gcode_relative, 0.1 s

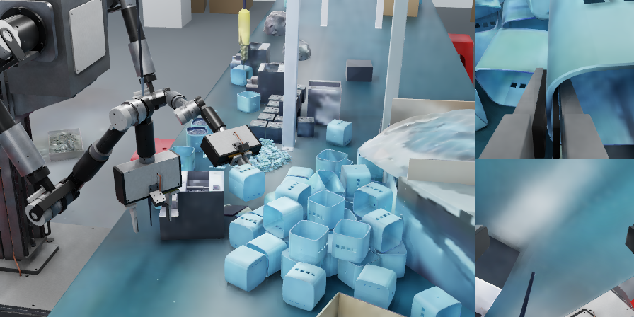R 395 -412 112, 1 3 -100, -69 -72 -3, 82. L 595 -127 114, 65 -59 -48, -67 -74 1, 2. Camera 850 -1698 881, -17 90 -41, 98 19 0

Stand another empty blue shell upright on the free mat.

T2 G91 G1 X0.0 Y0.3 Z-1.8 A0.0 B0.0 C0.0 S0.0
